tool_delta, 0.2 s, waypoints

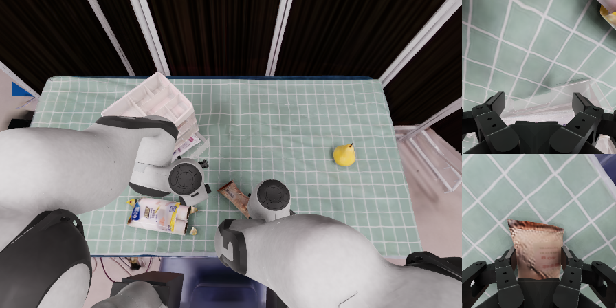R 95 845 111, 1 100 0, -65 1 -76, 54. L -145 814 256, -16 92 35, -91 0 -42, 85. Camera 869, 1 93 36, 100 -1 0

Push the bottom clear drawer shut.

R500500500500500500499 L464505528499490500501
